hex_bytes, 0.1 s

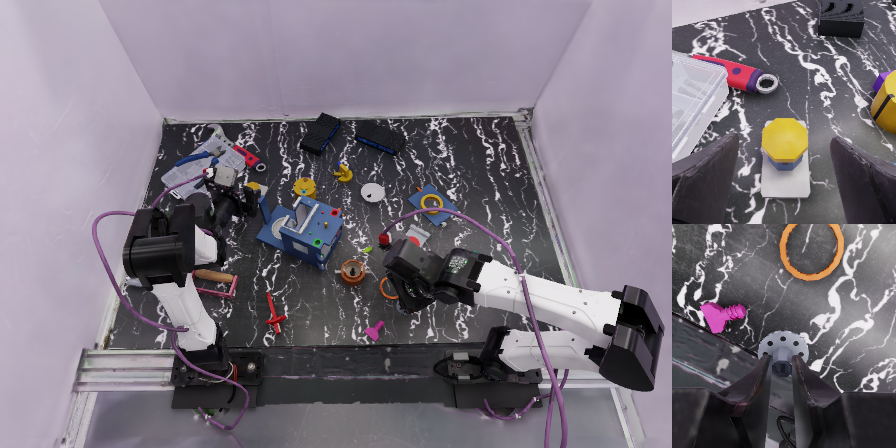R 140 857 301, -24 92 32, 87 5 50, 15. L -250 880 618, 34 12 93, 94 1 -34, 66. Camera 962, -1 87 50, 100 1 0

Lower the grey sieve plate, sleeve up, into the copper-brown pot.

85F7C67DC7C67EC8D3FFF8008008008008008003BD
